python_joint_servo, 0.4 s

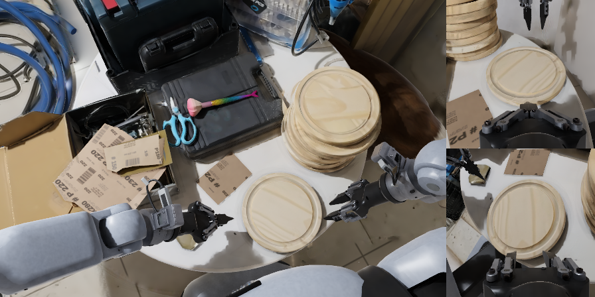R joints -71 -30 -25 128 81 -1 -23, 166 -291 86, 12 49 -86, 54 -76 -36, 46. L joints 147 58 -68 -112 -58 -7 9, 255 -71 64, -18 -74 -65, -97 24 0, 0. Camera 129 13 1021, 29 -15 -94, -44 -90 0
right.servo_j([-1.232, -0.521, -0.433, 2.238, 1.419, -0.019, -0.400])
right.gripper.move(0.046)
left.servo_j([2.568, 1.008, -1.181, -1.953, -1.016, -0.129, 0.153])
left.gripper.move(0.000)

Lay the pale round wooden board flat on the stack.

right.servo_j([-1.253, -0.474, -0.426, 2.208, 1.395, -0.022, -0.383])
right.gripper.move(0.045)
left.servo_j([2.599, 1.028, -1.182, -1.955, -1.007, -0.121, 0.117])
